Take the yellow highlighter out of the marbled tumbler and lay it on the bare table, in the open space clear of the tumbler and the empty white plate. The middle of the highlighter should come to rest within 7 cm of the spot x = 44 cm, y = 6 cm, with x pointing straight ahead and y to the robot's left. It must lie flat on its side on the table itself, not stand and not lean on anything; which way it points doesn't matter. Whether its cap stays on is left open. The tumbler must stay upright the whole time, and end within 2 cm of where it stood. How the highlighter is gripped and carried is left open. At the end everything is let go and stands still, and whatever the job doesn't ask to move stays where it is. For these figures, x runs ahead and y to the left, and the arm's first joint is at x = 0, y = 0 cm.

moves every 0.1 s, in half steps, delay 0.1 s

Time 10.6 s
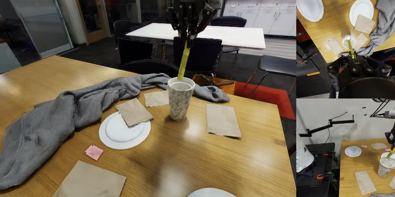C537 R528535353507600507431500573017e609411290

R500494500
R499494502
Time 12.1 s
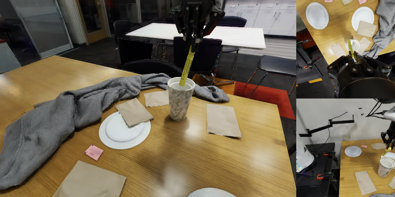C537 R531538346496600492435503576017e613408289

R541540444482502533490
R539544443482502533490
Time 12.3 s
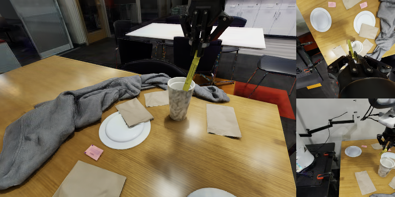C537 R533540342490599486435504576017e615408290

R545554449484502532490
R548558452485502531490
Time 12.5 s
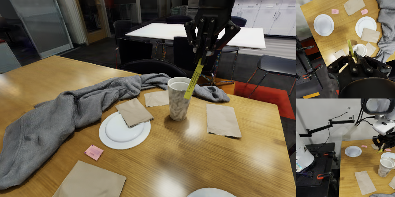C537 R535545337482596480435504576017e616407290

R548562452485504531490
R548570457486504529490
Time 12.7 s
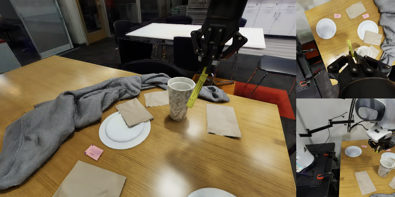C537 R537549332474593474435503576017e616407291

R548578461486504529490
R546586465487504527490
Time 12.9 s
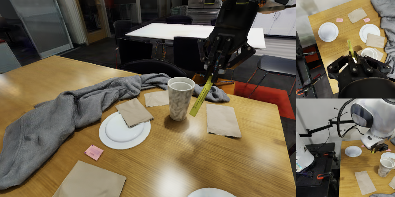C537 R539553327467589469436503577017e616408293

R538570481493504519490
R538574481493504519490
